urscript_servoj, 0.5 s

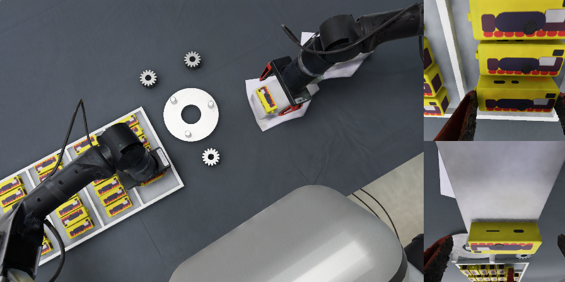R joints 20 116 -55 -11 -57 158, 353 -245 93, 5 41 -91, -99 13 0, 85. L joints -19 160 -77 16 89 -80, 353 88 36, -15 2 -99, -7 -100 -1, 60. Camera 217 8 919, 15 -10 -98, -55 -84 0
servoj([0.3521, 2.0181, -0.9619, -0.1900, -0.9971, 2.7514]) # right
rq_move(5) # right
servoj([-0.3267, 2.7995, -1.3424, 0.2713, 1.5516, -1.4022]) # left
rq_move(78) # left

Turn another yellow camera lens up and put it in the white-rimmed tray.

servoj([0.3328, 2.0215, -0.9765, -0.2044, -0.9841, 2.7386]) # right
rq_move(42) # right
servoj([-0.3128, 2.8041, -1.3571, 0.2815, 1.5471, -1.3919]) # left
rq_move(117) # left
